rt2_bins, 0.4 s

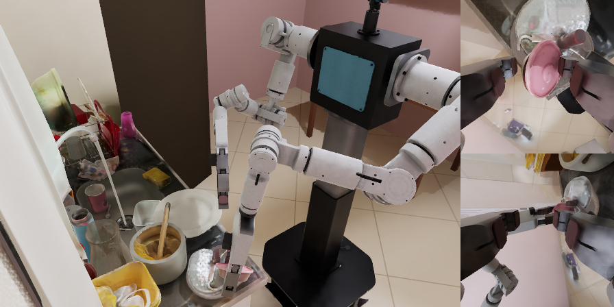R 602 31 227, 50 83 -25, -15 -20 -97, 86. L 677 172 51, 14 -12 -98, -64 -77 0, 101. Base. Camera 1033 711 945, -46 -68 -56, -83 56 0

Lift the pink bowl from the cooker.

0 128 128 128 128 128 128 40 125 124 126 128 128 127 38 128 128 128
